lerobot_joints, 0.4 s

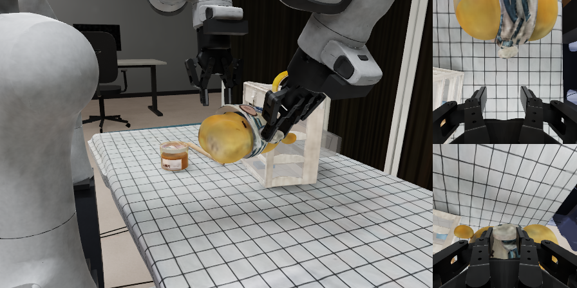R joints 35 -12 -38 -143 22 118 12, 396 -178 213, -20 45 -87, -94 -34 4, 30. L joints 5 -25 -33 -150 -30 129 34, 354 30 238, 0 -18 -98, -100 -7 2, 46. Camera 93 -716 372, 32 90 -29, 94 -33 1
{"right_j1.pos": 35.1, "right_j2.pos": -12.0, "right_j3.pos": -37.8, "right_j4.pos": -142.5, "right_j5.pos": 22.2, "right_j6.pos": 117.7, "right_j7.pos": 11.7, "right_grip.pos": 35, "left_j1.pos": 5.2, "left_j2.pos": -25.4, "left_j3.pos": -33.0, "left_j4.pos": -150.0, "left_j5.pos": -29.6, "left_j6.pos": 128.6, "left_j7.pos": 33.7, "left_grip.pos": 54}

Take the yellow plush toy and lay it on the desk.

{"right_j1.pos": 35.3, "right_j2.pos": 0.7, "right_j3.pos": -45.0, "right_j4.pos": -141.0, "right_j5.pos": 34.7, "right_j6.pos": 116.1, "right_j7.pos": -6.8, "right_grip.pos": 0, "left_j1.pos": 13.2, "left_j2.pos": -25.5, "left_j3.pos": -24.3, "left_j4.pos": -157.7, "left_j5.pos": -25.0, "left_j6.pos": 133.5, "left_j7.pos": 46.1, "left_grip.pos": 53}
